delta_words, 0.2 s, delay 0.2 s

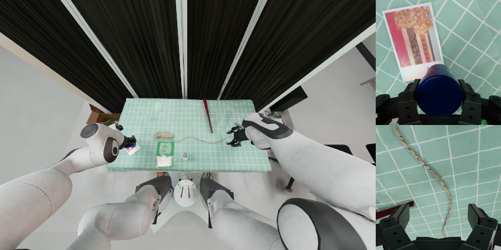R 295 754 182, -50 86 2, -20 -9 -98, 70. L -386 745 133, 2 100 1, 86 -2 51, 44. Camera 860, 1 94 35, 100 -1 0

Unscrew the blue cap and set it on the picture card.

R right 71 down 3 away 36 tipnear 2 cw 5 tipright 10 close 5 L left 58 down 28 away 16 cw 1 tipleft 1 close 40
